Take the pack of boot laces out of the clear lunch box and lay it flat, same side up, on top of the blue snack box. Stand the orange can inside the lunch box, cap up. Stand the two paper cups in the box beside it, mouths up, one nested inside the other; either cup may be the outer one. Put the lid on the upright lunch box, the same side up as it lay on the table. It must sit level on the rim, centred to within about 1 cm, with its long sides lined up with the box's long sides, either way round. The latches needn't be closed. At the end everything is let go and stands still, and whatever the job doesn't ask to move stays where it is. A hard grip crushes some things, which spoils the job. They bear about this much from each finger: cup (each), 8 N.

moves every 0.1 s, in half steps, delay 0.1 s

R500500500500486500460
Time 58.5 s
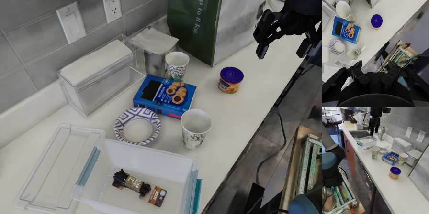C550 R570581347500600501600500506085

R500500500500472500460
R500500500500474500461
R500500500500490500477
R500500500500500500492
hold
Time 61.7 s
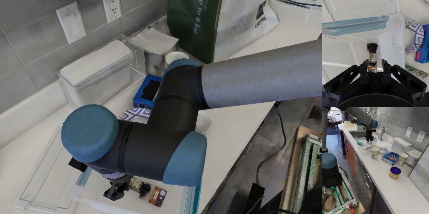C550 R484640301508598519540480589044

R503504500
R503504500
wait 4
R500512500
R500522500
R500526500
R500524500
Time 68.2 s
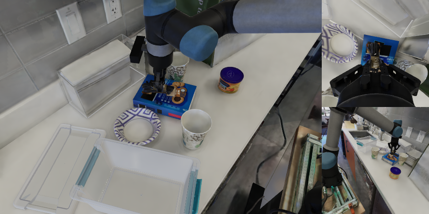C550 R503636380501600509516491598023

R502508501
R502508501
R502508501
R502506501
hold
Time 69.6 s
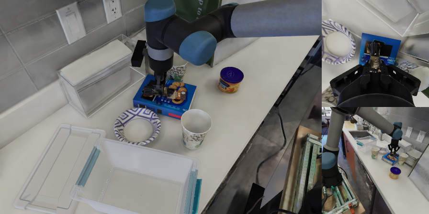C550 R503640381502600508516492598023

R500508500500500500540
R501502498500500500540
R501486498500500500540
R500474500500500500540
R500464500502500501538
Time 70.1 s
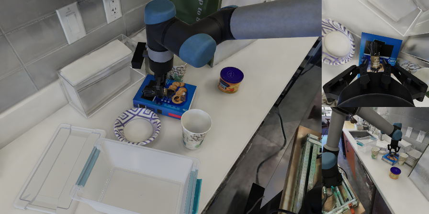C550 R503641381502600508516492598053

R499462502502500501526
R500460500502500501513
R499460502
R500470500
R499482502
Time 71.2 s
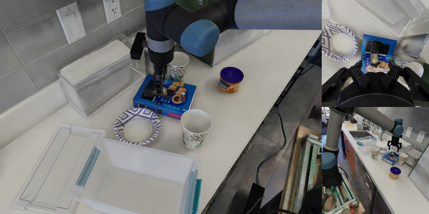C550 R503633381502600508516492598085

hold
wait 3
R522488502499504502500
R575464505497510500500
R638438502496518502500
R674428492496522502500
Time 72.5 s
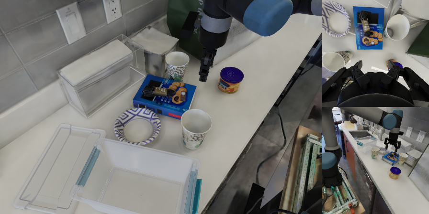C550 R538618379501600506532494595085

hold
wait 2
R519514515500506500500
R572544551497518500500
R639578589494534501500
R684598599490544503500
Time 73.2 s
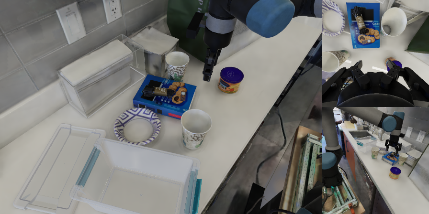C550 R546623384501600505538495592085

R685594582492542504500
R635568548495530503500
R565534521499514502500
R516510502
hold
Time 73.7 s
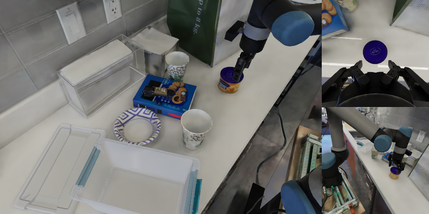C550 R575637397500600500559500581085

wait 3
R499510502
R498520503
R495530503
R495530503
R495524503
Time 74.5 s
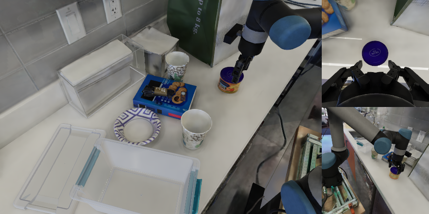C550 R575641398500600500559500581085

R492520504
R488520506
R491516505
R489510507
R488506509
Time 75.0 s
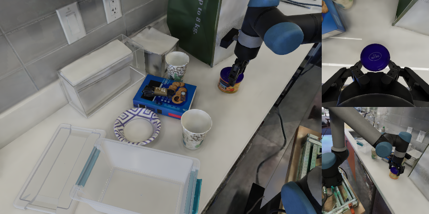C550 R573645399500600500559500581085

R484508510
R487506510
R487504510
R489504511
R490504510
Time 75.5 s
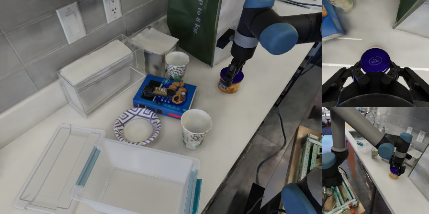C550 R571646400500600500559500581085

R492502507
R495498503
R498498503
R498498503500500500460
R498496503500500500460
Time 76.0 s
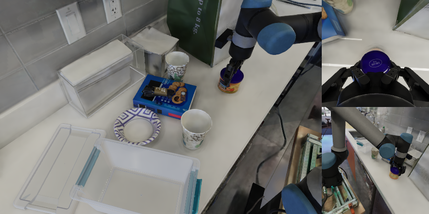C550 R570647401500600500559500581084

R499484502500500500460
R500476500500500500460
R500468500500500500460
R500478503500500500460
R500486503
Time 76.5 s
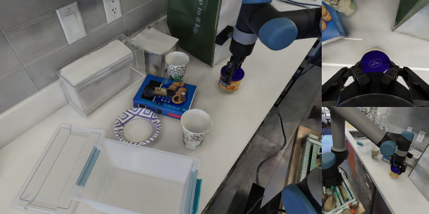C550 R570643401500600500559500581081

R499494502
R499496502
R499496502
R500496503
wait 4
R485490490500496500490
R440464463500482500490
R384430421500464500490
R340398377500448500490
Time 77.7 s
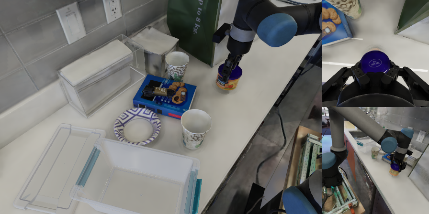C550 R563639398500600499553500584081

R328382337500438500490
R341376311500436500490
R372384307502440501490
R410404330502450501490
R449438384500466500490
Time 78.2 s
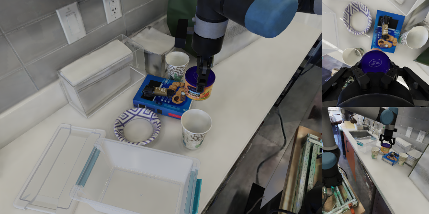C550 R530613360500600500511500599081

R479472445500484500490
R494494488
hold
hold
hold
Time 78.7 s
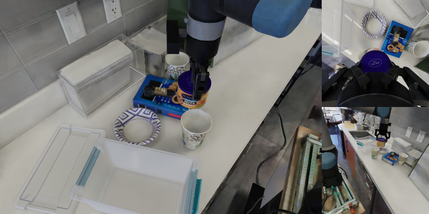C550 R525607350500600500500500600081

R486500492500494500490
R449498465500482500490
R397496424500464500490
R355498378498448499490
R337502338500438497490
R340506312500436497490
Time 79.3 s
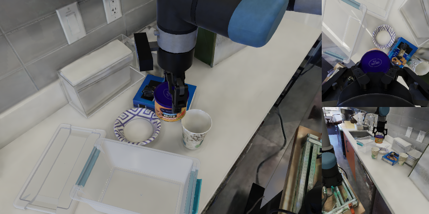C550 R506606334499600500476500597081

R362510307500440500490
R396512329500450500490
R438512382500468500490
R472508445501486498490
R493504487
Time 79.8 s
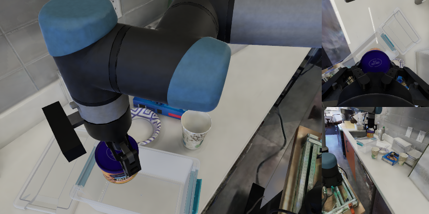C550 R481607298500600500441500581081

hold
R498504499
R498504499
R498504499
hold
hold
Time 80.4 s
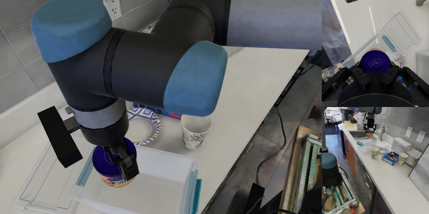C550 R481608297500600500441500581081

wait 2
R496520502
R492572504
R492632504
R499668502
R507660498
R511616496
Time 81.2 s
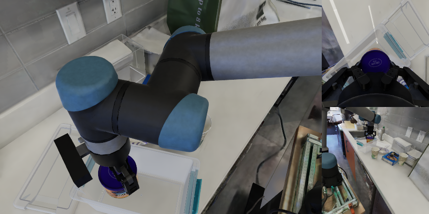C550 R479630298500600500441500581081

R510556497
R506516499
hold
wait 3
R500510500
R499522502
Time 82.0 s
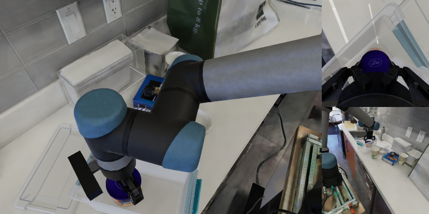C550 R481641297500600500441500581081

R499524502
R500518500
R500506500500500500514
hold
R500488500
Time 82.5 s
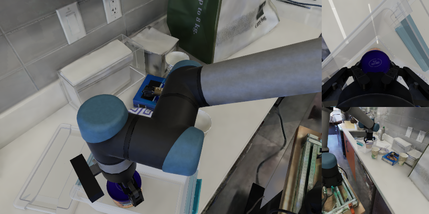C550 R480645297500600500441500581082

R500476500
R500466500
R500464500
R499462502
R499462502
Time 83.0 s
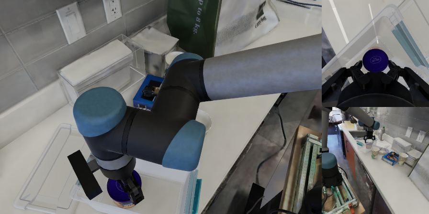C550 R481640297501600500441500581085

R499468502
R500468500499500502460
R499468502499500502460
R497476500499500502460
R497486500500500500460
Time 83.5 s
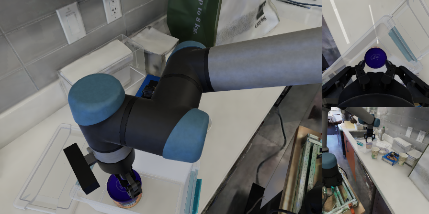C550 R481634297500600500441500581059

R499494502500500500469
R499494502500500500479
R500496500500500500493
hold
hold
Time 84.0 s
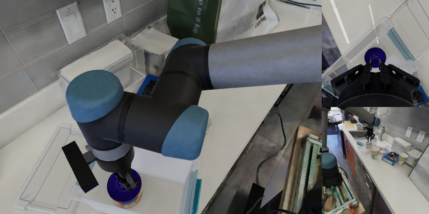C550 R481633297501600500441501581020

hold
R497472500
R494412501
R497358500
R501366498
R504426498
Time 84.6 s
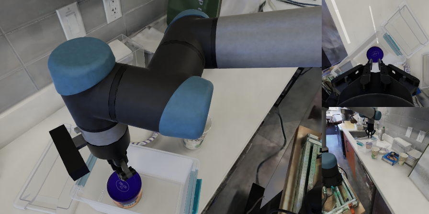C550 R480617298501600500441501581020

R501480498
hold
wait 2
R507502513
R526510551500496497500
R553522601498492493500
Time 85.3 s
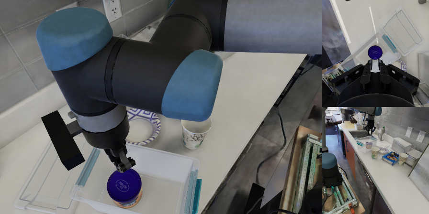C550 R481611299501600500441501581020

R583532644493490489500
R609538662490490487500
R627540662487488487500
R633540645487488490500
R627536620485490493500
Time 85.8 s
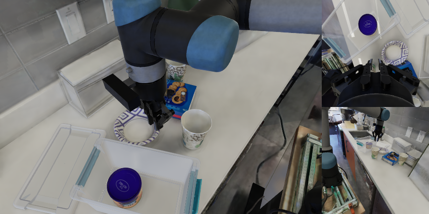C550 R502618331509599494435511575020

R606530589488492496500
R572520551490494497500
R534510522
R511504506
hold
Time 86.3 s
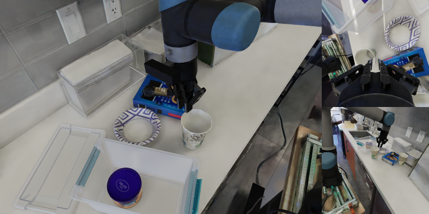C550 R520623346512598487431518571020

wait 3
R501506498
R503510500
R503514500
R503514500
R501514498
R501514498
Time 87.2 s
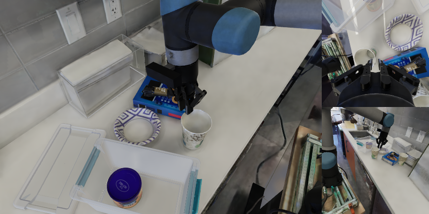C550 R521625346512598487431518571020

R500514500
R501516498
R502522497
R504528495
R502526497
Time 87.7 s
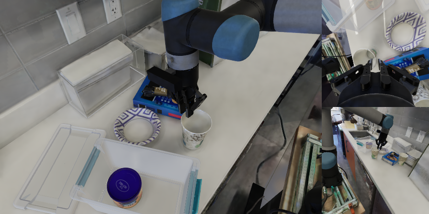C550 R521628345512598487431518571020

R500522500
R497512500500500500487
R497506500500500500487
R500502500497500495488
R501504498490500490500
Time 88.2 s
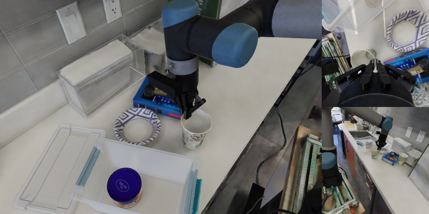C550 R521631345512598487431518571007

R501504498486500486500
R500504497486500486500
R498496499486500486500
R498490499487500487500
R499484502487500487500
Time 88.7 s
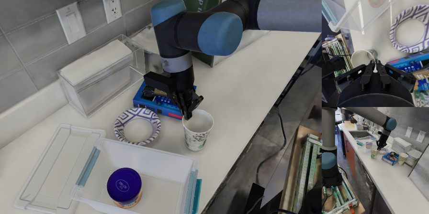C550 R522631344522595477434532568007

R500484500487500487500
R499478502489500489500
R499474502493500492500
R499470502495500496500
R499470502497500498500
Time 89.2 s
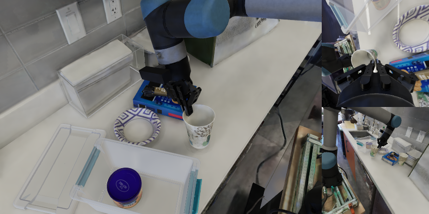C550 R522626344529591470437542565007

R497468500495500496500
R497468500
R497480500
R499492502
hold
